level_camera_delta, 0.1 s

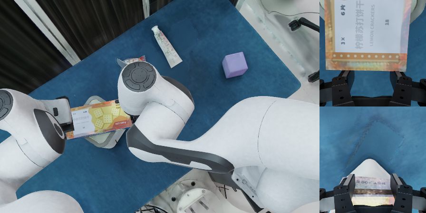R -82 865 160, -12 99 -4, 24 -1 -97, 48. L -300 861 110, 5 100 -1, 24 -2 -97, 48. Camera 1075, 0 98 20, 100 0 0

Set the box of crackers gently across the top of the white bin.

R482504502501500503501 L496509503501500501499
